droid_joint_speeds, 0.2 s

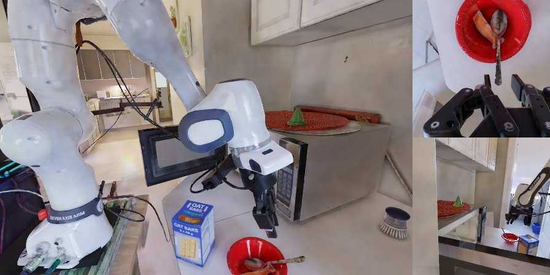R joints -1 5 -17 -147 -4 168 20, 496 -163 162, 24 -11 -96, 54 84 3, 36. Camera 301 -510 491, 13 95 -27, 99 -15 -4

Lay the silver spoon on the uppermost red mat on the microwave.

[0.05, 0.18, 0.04, 0.17, 0.08, -0.01, 0.04, 0.59]
